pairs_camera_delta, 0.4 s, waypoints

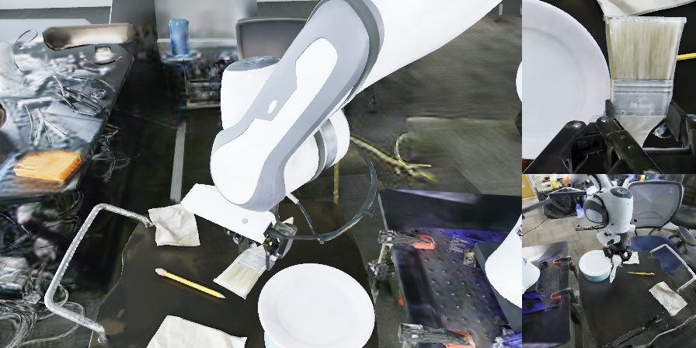R -8 144 689, 1 83 55, -84 -30 46, 52. Camera 633, 0 -82 -57

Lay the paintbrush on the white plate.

position x=+73 y=+35 z=-66 rotation rx=+1.2 ry=+3.5 rz=+3.1 grip=-40
